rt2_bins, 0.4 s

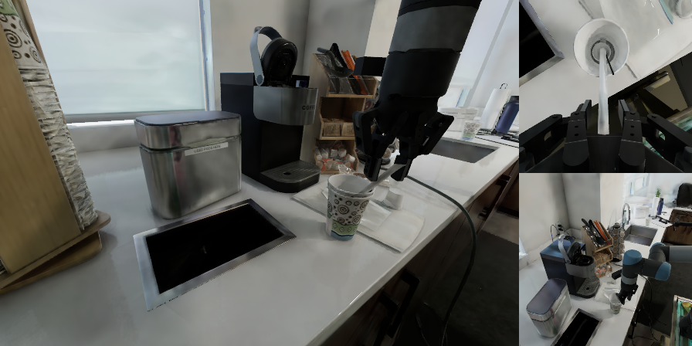R 404 157 188, 0 0 -100, -52 -86 0, 35. Camera 279 493 305, 74 -54 -40, -58 -81 3

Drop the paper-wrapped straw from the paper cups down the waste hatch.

0 128 128 125 128 128 128 150
